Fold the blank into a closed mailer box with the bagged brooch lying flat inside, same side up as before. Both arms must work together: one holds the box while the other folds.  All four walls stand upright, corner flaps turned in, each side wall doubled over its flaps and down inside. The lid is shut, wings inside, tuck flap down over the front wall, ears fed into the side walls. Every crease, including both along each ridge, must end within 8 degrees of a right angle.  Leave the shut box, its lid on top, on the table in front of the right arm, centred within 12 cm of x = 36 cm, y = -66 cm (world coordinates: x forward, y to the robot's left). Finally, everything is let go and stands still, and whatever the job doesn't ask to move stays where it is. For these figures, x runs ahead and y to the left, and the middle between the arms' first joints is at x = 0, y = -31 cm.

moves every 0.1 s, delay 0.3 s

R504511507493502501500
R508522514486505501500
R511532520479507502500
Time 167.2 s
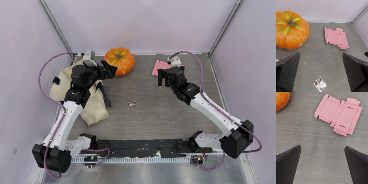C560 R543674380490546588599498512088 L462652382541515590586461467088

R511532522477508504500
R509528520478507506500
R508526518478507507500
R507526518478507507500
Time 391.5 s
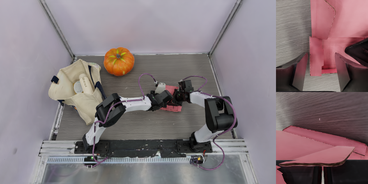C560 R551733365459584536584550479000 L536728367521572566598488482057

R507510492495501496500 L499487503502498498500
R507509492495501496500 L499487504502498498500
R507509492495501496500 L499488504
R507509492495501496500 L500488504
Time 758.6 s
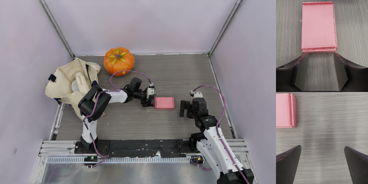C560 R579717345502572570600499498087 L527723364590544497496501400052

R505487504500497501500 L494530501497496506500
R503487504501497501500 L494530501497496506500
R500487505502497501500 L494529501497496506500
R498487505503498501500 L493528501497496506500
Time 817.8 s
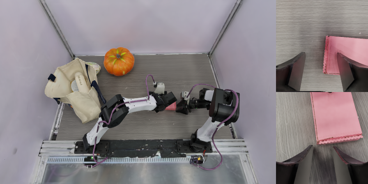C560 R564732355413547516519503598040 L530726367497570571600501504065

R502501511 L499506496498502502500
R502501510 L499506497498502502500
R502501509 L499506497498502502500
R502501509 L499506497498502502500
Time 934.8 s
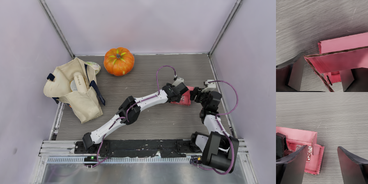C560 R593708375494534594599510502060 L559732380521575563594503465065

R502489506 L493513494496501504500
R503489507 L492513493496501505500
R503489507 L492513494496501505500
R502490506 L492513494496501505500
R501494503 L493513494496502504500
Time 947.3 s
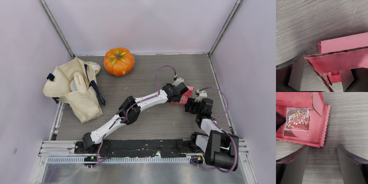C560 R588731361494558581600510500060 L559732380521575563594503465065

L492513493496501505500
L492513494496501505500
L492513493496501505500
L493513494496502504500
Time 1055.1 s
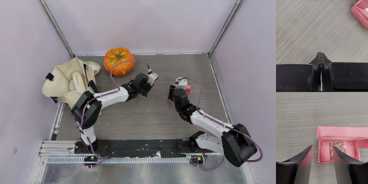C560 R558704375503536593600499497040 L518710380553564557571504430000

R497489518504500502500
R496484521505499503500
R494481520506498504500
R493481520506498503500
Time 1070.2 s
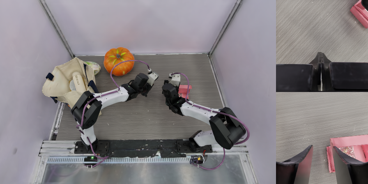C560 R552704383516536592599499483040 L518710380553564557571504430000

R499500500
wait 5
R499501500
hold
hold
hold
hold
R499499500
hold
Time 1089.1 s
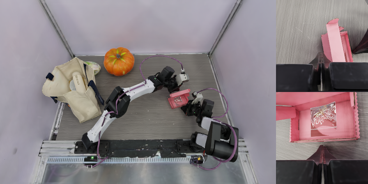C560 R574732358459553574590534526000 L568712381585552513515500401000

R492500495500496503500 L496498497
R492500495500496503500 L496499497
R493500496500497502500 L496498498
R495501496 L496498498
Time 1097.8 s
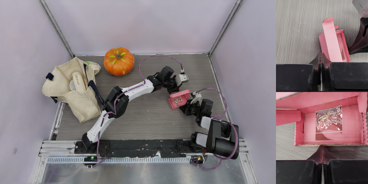C560 R571732358455551573589535530000 L567710379585552511513499401000

L497502510
L498502508
L499502507
L499502507
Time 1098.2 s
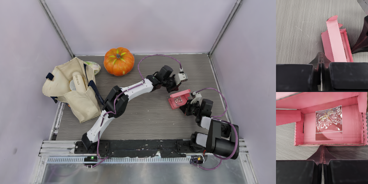C560 R571732358455551573589535530000 L566710380585552512514499401000

L500502507
L499503506
L499506503
L498512499498500502500
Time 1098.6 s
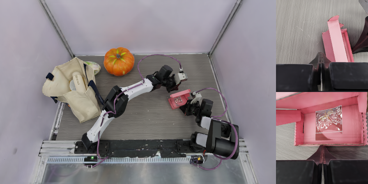C560 R571732358455551573589535530000 L566709381585551512514500401000

L499513497498500503500
L500509497
L500504497
L501499498
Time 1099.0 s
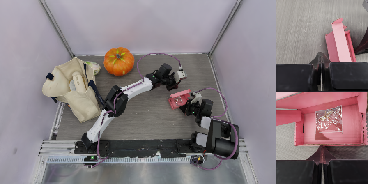C560 R571732358455551573589535530000 L566709383586550513515500401000

L501496499
L502495499
L502496499
L502496499
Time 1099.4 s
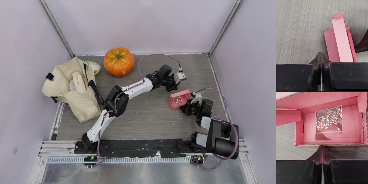C560 R571732358455551573589535530000 L566711382584553512515498401000

L501496500
L501496501
L500496501
L500496501
L500497501
L500497501
L500497501
L500497501
R501499495500499500500 L500497501
R502498492500498500500 L500497501
R502498490 L500497501
R501493489499497501500 L500497500
R500489488497496501500 L500497500
R498491489497497502500 L500497500
R497493492497497502500 L500497500
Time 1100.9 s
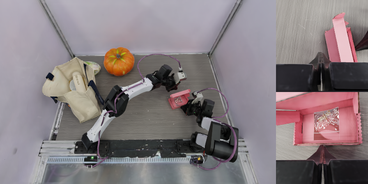C560 R573730358456550575589533530000 L565711383584553512515499401000

R495499493497497502500 L500497500
R496502494496497502500 L500497500
R497500496497498502500 L500498500
R498499497498498502500 L500498500
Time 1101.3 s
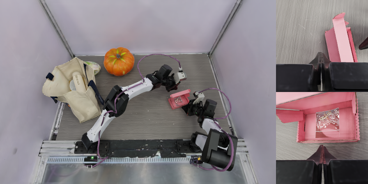C560 R574727356456550575589533531000 L565711383584553512515499401000

R498498499 L501498500
R498499499 L500498500
L500498500
L500498500
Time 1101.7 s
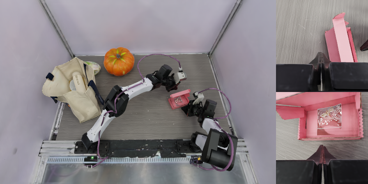C560 R573728355454551573588535531000 L565711383584553512515499401000

L500498500
L500498500
hold
hold
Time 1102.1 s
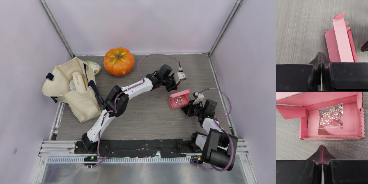C560 R573728355453551572588536532000 L566711383584552513515499401000

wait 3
R505495502504501495540
R509489504507502491540
R513485505511502488534
R516484505511503486500
R519488508510505485500
R522492510508507485500 L500502499
R525492514508508485500 L500502500
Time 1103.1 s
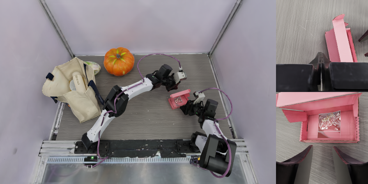C560 R574723356456547576589527535040 L566710383585552513515499401000

R525490516509508485500
R523488517510507486500 L500502500
R517489518509506490500
R512491519508505493500
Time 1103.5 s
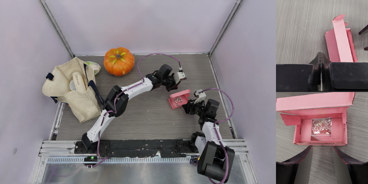C560 R578721358463545581593514535040 L566710383585552513515499401000

R508492518507504495500
R504493517506504497500
R504491516506504497500
R504490516506504498500
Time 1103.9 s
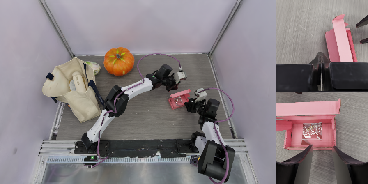C560 R582720362469543585595505532040 L566710383585552513515499401000

R504490516506504498500
R503491515505504499500
R504490513505504499500
R505489511505504499500
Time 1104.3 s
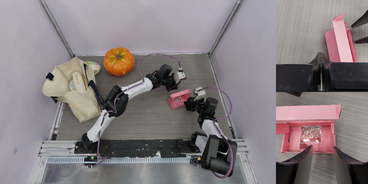C560 R581720364469542585595504532040 L566710383585552513515499401000

R505489509505504499500
R505491508504504499500
R505492507503503499500
R504493506503503499500
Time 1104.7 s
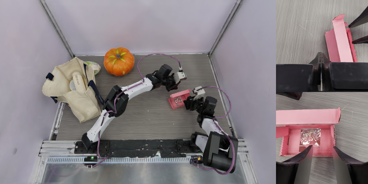C560 R581720366469542586595503532040 L566710383585552513515499401000

R503495504
R501498502
hold
hold
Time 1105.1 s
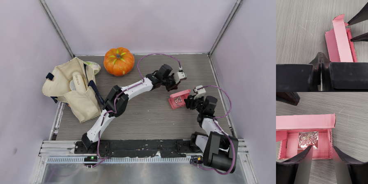C560 R582718368472539587595502530040 L566710383585552513515499401000

hold
R500502499
R499502499
R499501499
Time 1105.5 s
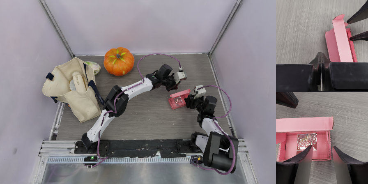C560 R582718368473539588596501529040 L566710383585552513515499401000

R499501499
R499501499
R499502499
R499501499
R499501499
R500501499
R500501499
hold
R500501499
R500501499
hold
R499501501
R498501503
R497501505
R496500508
R497496511
R500493513
R502490512503502499500
R503490510504502499500
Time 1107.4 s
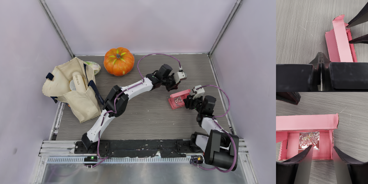C560 R580720368471542586595503531040 L566710383585552513515499401000

R502491508503502499500
R501492507503502500500
R501493506503502500500
R502493506503502500500
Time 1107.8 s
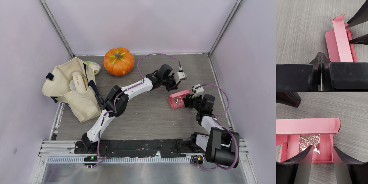C560 R580720369471541586595502531040 L566710383585552513515499401000

R502493506503502500500
R502494505
R502494505
R501495504
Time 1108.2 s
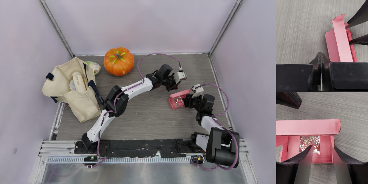C560 R579719370471541587595502531040 L566710383585552513515499401000

R501497503
R500498502
hold
hold
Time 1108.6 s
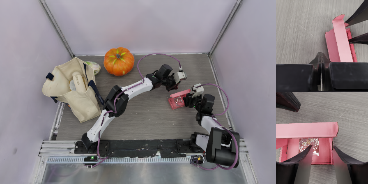C560 R580718371472539588595502530040 L566710383585552513515499401000

hold
hold
R499501499
hold
R499501499
R498501499
R498501498
R499501498
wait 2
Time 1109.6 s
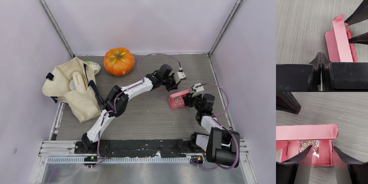C560 R579718371472539588595501530040 L566710383585552513515499401000

hold
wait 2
R500502498
R500503498
R500503498
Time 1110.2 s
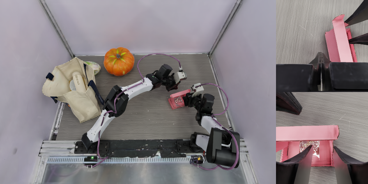C560 R579717371472538588595501530040 L566710383585552513515499401000

R500503498
R500503498
R500503498
R500503498
R500503498
R500502499
R500502499
R500502499
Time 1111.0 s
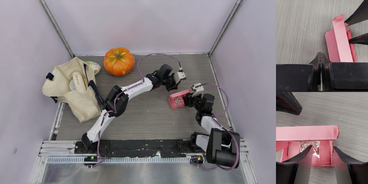C560 R579717371472538588595501530040 L566710383585552513515499401000

hold
hold
hold
hold
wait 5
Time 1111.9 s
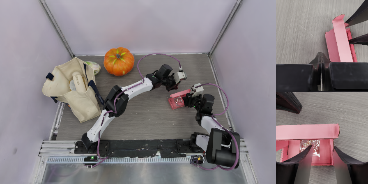C560 R579718371472539588596502530040 L566710383585552513515499401000

R499500500
hold
hold
R499499500
hold
hold
R498499500
R498499500
R498499500
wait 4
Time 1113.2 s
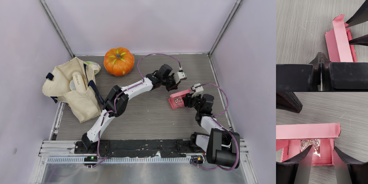C560 R579718371472539588596502530040 L566710383585552513515499401000

hold
hold
hold
hold
R499500500
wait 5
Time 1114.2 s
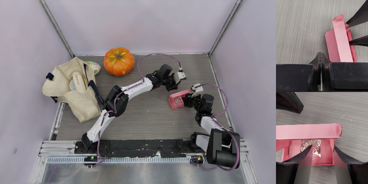C560 R579718371472539588595502530040 L566710383585552513515499401000

hold
R501499500
R502499501
R503499501
R504500501
R504500502
R504500502
R503500502
R502499502
R501498502
R500498502
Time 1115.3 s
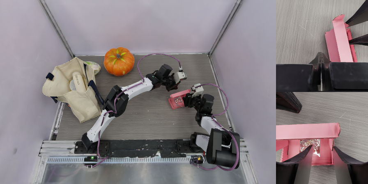C560 R579718371473539588596502529040 L566710383585552513515499401000

R500498502
R500497502
R500496503
R501496503
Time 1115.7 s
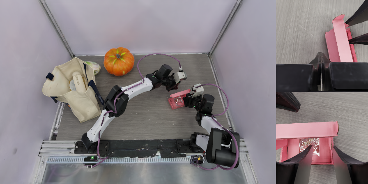C560 R580718370472540588596503529040 L566710383585552513515499401000

R501496503
R501496503
R501496503
R501496503
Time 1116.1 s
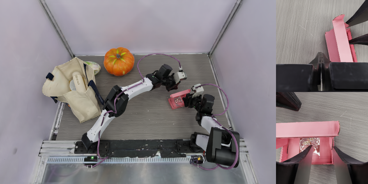C560 R579719370471540587595502530040 L566710383585552513515499401000

R501497502
hold
hold
hold
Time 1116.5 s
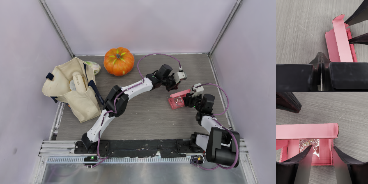C560 R580718371471539588595502530040 L566710383585552513515499401000

hold
R503501492
R505502487
R506502483
R501508480497499500500
R497517477493498501500
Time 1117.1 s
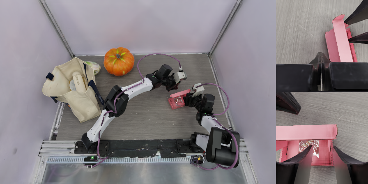C560 R580717371472538588596501530040 L566710383585552513515499401000

R495524476490498501500
R496526476489499502500
R497525476489499502500
R497525476490499502500
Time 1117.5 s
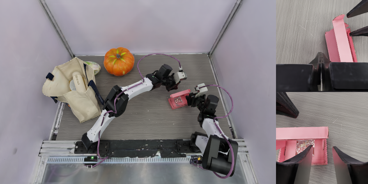C560 R583712370474533591596497529040 L566710383585552513515499401000

R496524478490499502500
R494523481491498502500
R493523484491498502500
R494522486492498503500
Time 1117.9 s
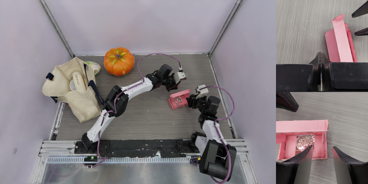C560 R584713367475536590596497528040 L566710383585552513515499401000

R494520487493499503500
R495519488494499502500
R495517489494499502500
R496511493496499501500
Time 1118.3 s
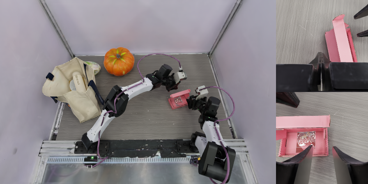C560 R584714365474538589596498529040 L566710383585552513515499401000

R498504497
hold
hold
hold
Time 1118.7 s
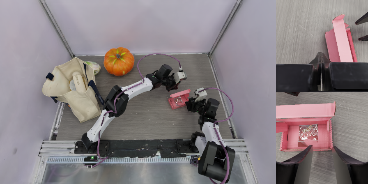C560 R583718362473542586596502529040 L566710383585552513515499401000

hold
R495505495497499504460
R489510489492497508460
R484515483489495512473
R481517480486495514500
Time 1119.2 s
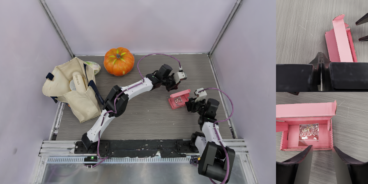C560 R583719362472542586595502530034 L566710383585552513515499401000

R485513485489496512500
R486515489489497512500
R487515494489498513500
R490513497490500511500
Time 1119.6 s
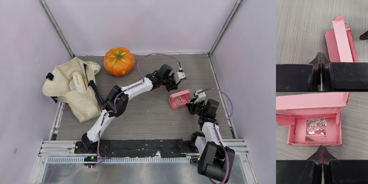C560 R579722358465546582594511534000 L566710383585552513515499401000

R491510499492500511500
R493503504496500509500
R494501506498500508500
R494501506498500507500
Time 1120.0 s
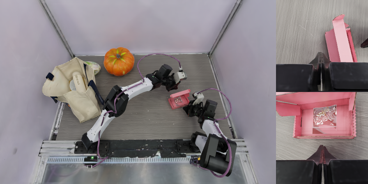C560 R575729354458554573591527532000 L566710383585552513515499401000

R496499508500500505500
R497497510502500503500
R497498511503500502500
R497499510503499502500
